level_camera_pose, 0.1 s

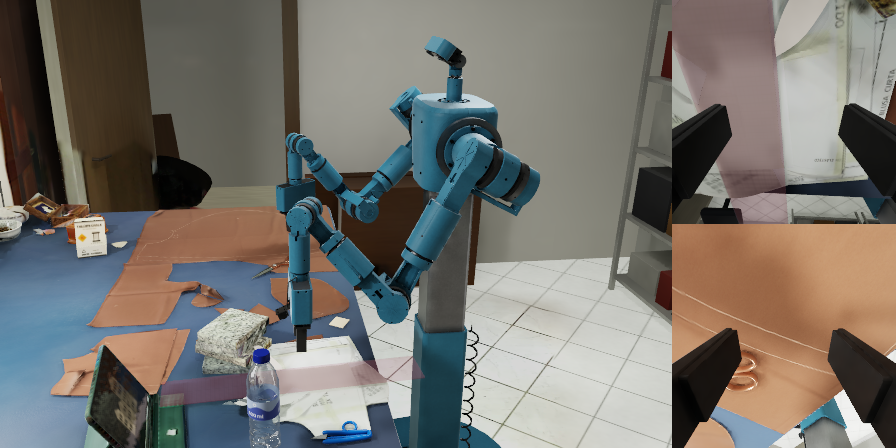R -135 770 2091, 1 100 0, 74 0 67, 58. L -85 777 1338, -1 100 -4, -13 4 99, 72. Camera 858, 0 34 94, 100 0 0
R466693773501600500574500567058 L479694585499600496487504599072

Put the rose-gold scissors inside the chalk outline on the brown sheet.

R461692759500600500594500534052
